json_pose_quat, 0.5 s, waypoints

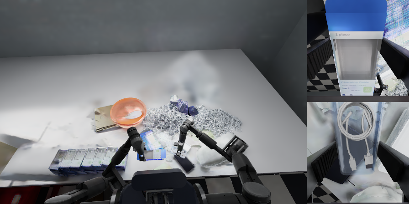R 453 -219 48, -4 -2 -100, 89 -45 -3, 63. L 388 62 181, -2 -17 -98, 100 -8 0, 69. Camera -88 20 1280, 67 -3 -74, -6 -100 -1
{"right": {"position": [0.453, -0.219, 0.048], "rotation": [0.002, -0.851, -0.525, 0.025], "gripper": 0.063}, "left": {"position": [0.388, 0.062, 0.181], "rotation": [0.059, 0.732, 0.676, -0.065], "gripper": 0.069}}

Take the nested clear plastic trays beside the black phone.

{"right": {"position": [0.381, -0.161, 0.211], "rotation": [-0.111, -0.741, -0.648, 0.135], "gripper": 0.060}, "left": {"gripper": 0.063}}
